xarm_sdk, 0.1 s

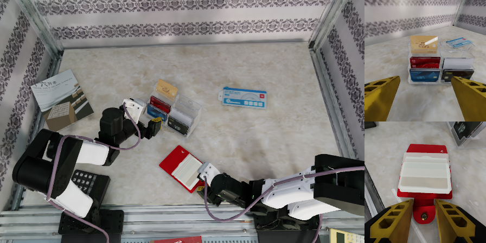R 118 -59 16, 45 56 -69, 78 -63 0, 37. L 353 135 93, 75 -54 -38, -58 -82 2, 91. Camera -159 -12 942, 49 2 -87, -1 -100 -4
right.set_servo_cartesian([117.6, -58.6, 15.5, -179.8, -46.1, 51.0])
right.set_gripper_position(339)
left.set_servo_cartesian([352.7, 134.7, 93.0, 177.2, -67.4, -32.8])
left.set_gripper_position(831)

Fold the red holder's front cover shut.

right.set_servo_cartesian([117.4, -58.4, 15.6, -179.6, -46.1, 50.9])
right.set_gripper_position(264)
left.set_servo_cartesian([318.8, 136.6, 90.8, 167.8, -52.0, -30.2])
left.set_gripper_position(769)
